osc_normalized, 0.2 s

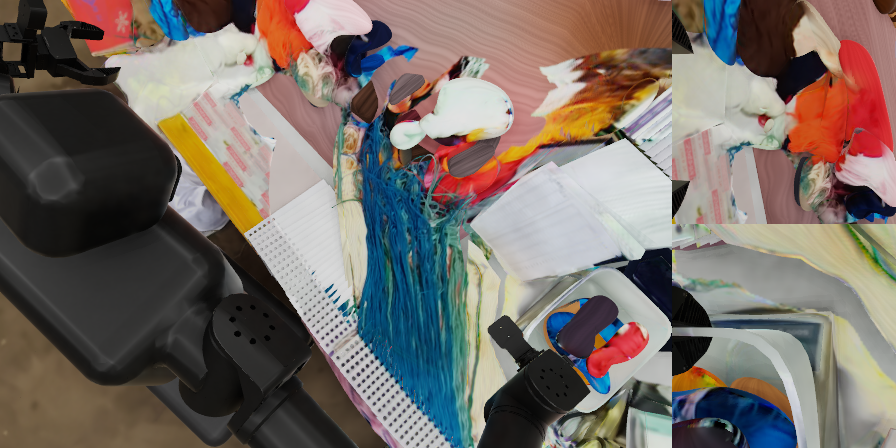R 328 -682 118, 22 -33 -92, 95 -17 28, 3. L 260 444 231, 75 -29 -60, -38 -93 -2, 94. Camera 98 -312 1116, 19 16 -97, 64 -76 0

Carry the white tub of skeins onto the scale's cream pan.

[0.003, -0.001, -0.018, 0.000, 0.000, 0.000, 1.00, 0.000, 0.000, 0.000, 0.000, 0.000, 0.000, -1.00]
